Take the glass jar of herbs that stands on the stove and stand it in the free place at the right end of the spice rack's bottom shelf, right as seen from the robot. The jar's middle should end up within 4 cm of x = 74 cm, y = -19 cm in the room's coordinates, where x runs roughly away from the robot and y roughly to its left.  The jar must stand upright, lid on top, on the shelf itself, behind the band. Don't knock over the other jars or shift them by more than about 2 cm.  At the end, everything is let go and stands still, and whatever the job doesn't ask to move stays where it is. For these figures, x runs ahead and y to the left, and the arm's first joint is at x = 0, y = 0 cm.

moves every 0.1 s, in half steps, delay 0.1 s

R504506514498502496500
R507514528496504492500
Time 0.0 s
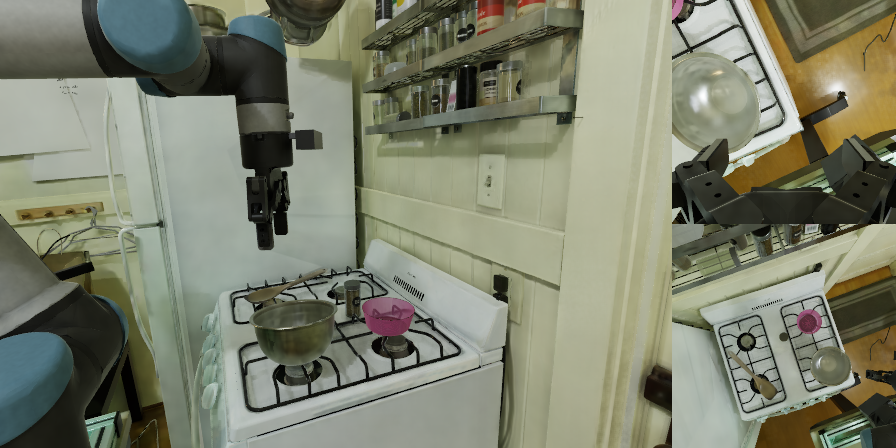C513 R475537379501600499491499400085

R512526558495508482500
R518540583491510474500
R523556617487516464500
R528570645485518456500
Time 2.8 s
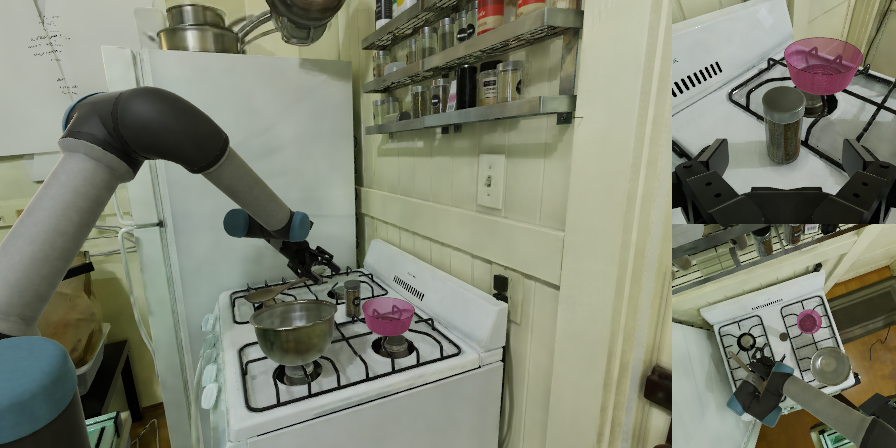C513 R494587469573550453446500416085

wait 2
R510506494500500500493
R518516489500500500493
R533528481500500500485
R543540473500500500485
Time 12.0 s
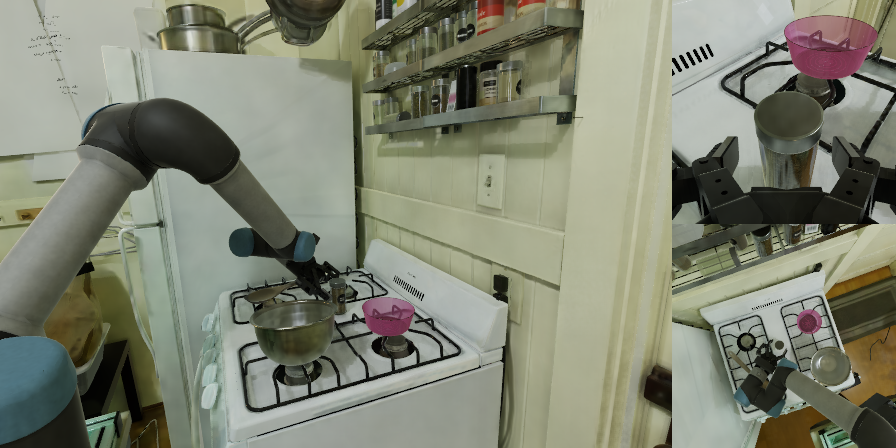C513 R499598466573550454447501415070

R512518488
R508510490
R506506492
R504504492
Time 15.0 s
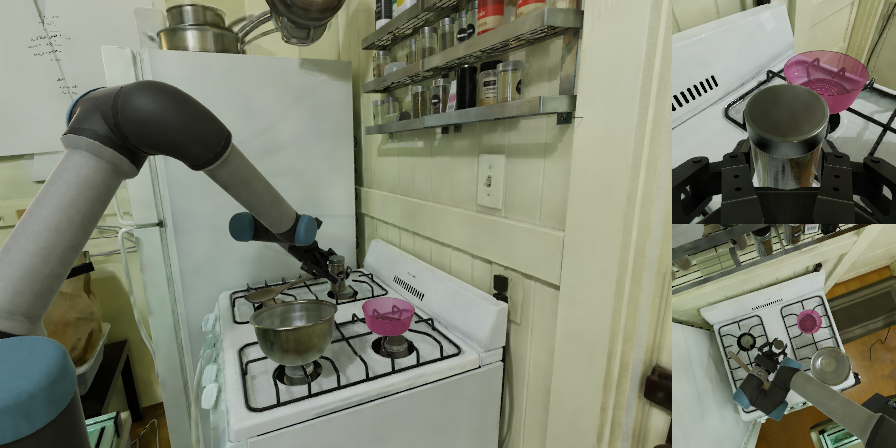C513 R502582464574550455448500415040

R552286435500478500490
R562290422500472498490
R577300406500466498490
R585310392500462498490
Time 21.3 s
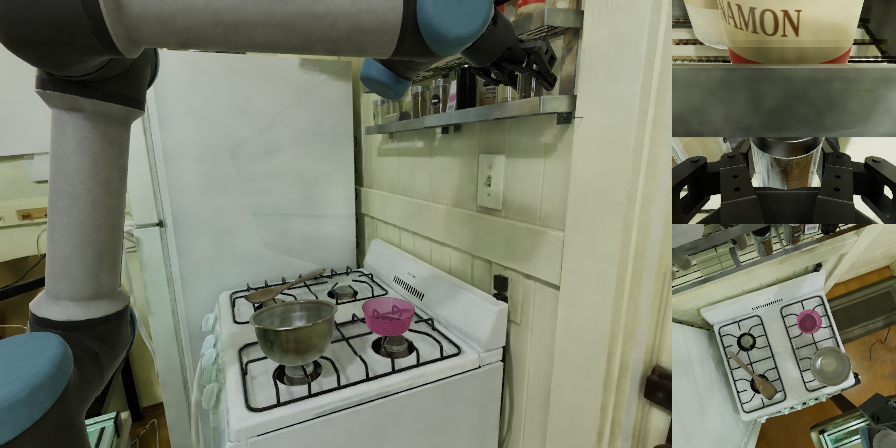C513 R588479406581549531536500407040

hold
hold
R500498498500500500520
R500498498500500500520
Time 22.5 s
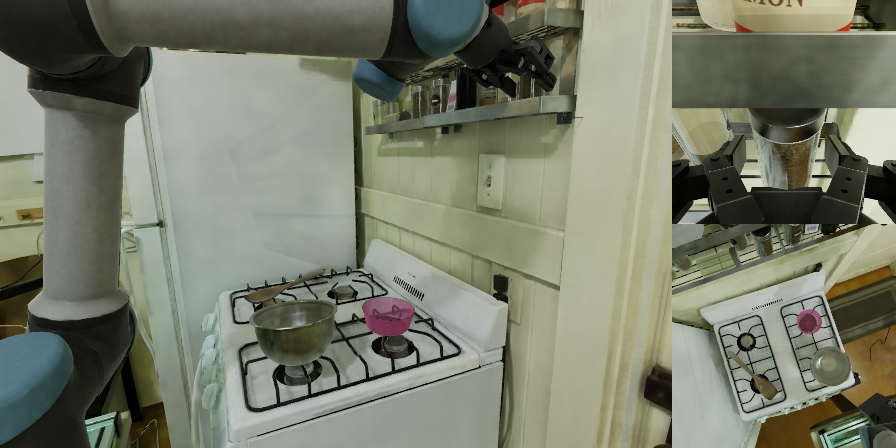C513 R584480405581550531536500407060

R381484451
R375484448
R389486455
R403488461
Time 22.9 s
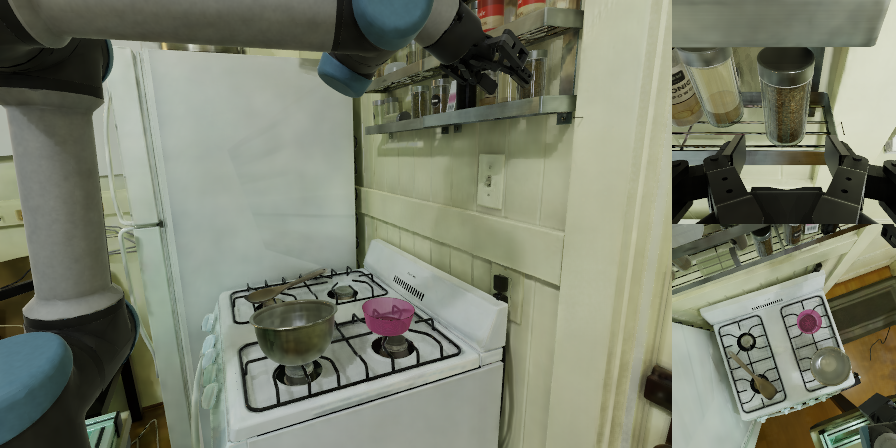C513 R571478400581550531536500407060

R433490472
R456492483
R476494489
R488494494
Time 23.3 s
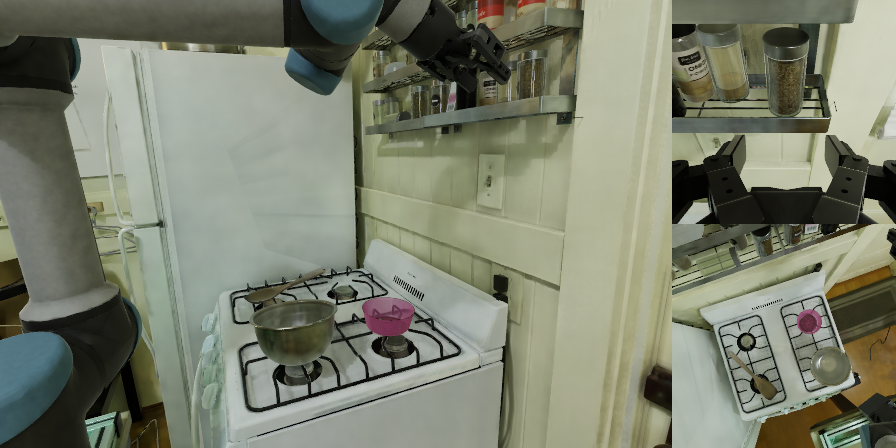C513 R562478396581550532536500407060

R494494496
R496494496
R498496496
R498496498
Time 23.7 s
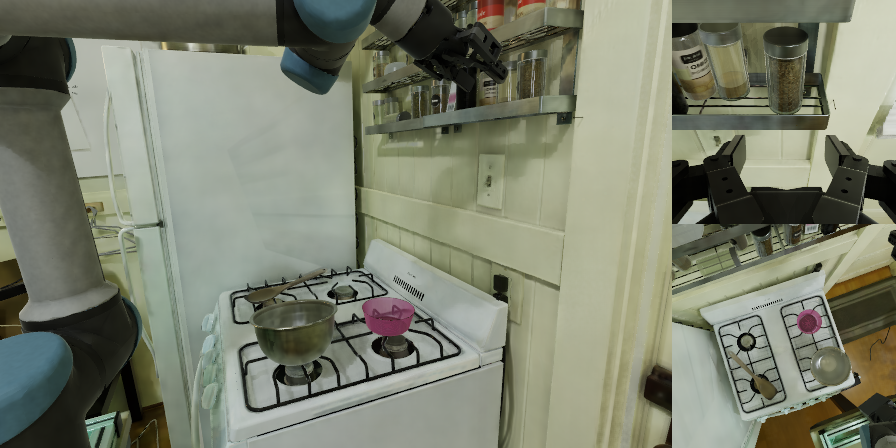C513 R561477396581549531536500407060

hold
hold
hold
hold
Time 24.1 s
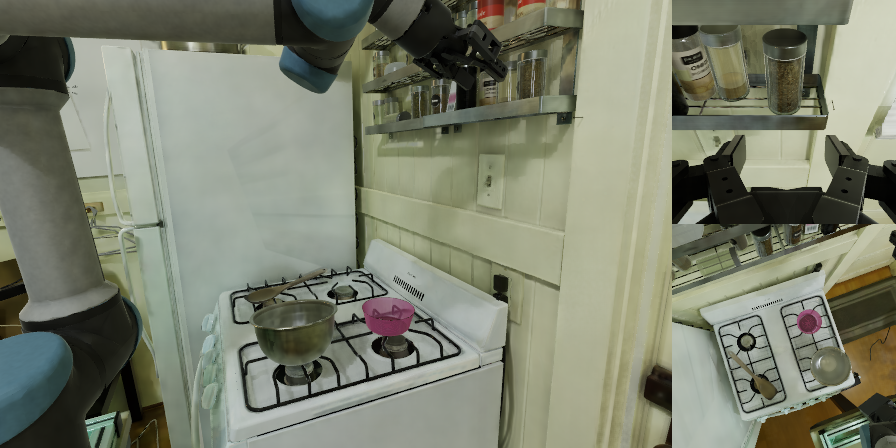C513 R561477396581549531536500407060

hold
hold
hold
hold
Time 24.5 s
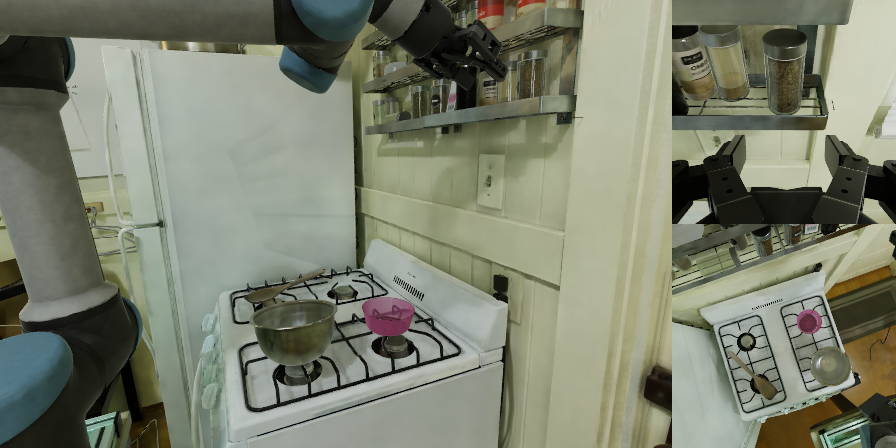C513 R561477396581549531536500407060

hold
hold
hold
hold
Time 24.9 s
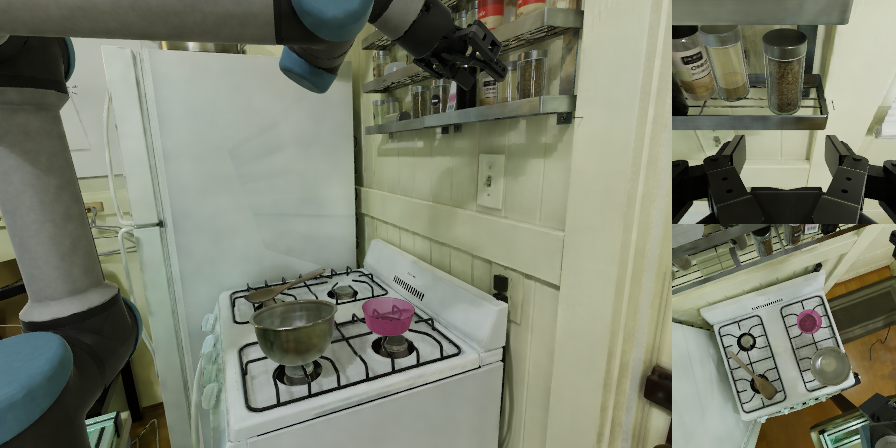C513 R561477396581549531536500407060

hold
hold
hold
hold
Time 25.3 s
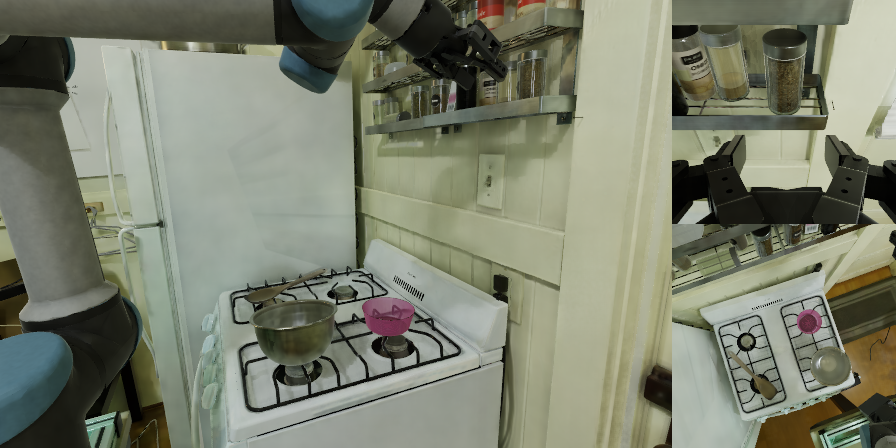C513 R561477395581549531536500407060

done
